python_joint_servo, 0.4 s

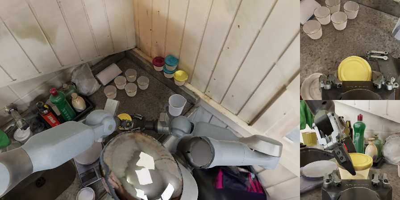R joints -118 45 55 139 41 -3 -14, 356 -170 308, 80 56 -21, 57 -82 0, 67. L joints 105 82 -91 -115 -149 25 -21, 347 -178 336, 23 -44 -87, -88 -47 0, 81. Camera -56 53 1200, 38 -40 -83, -72 -70 0
right.servo_j([-2.059, 0.786, 0.957, 2.434, 0.715, -0.055, -0.242])
right.gripper.move(0.067)
left.servo_j([1.828, 1.432, -1.596, -2.002, -2.604, 0.440, -0.372])
left.gripper.move(0.081)

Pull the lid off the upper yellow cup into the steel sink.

right.servo_j([-2.059, 0.786, 0.957, 2.435, 0.714, -0.053, -0.243])
right.gripper.move(0.026)
left.servo_j([1.808, 1.421, -1.611, -1.996, -2.621, 0.469, -0.369])
left.gripper.move(0.040)
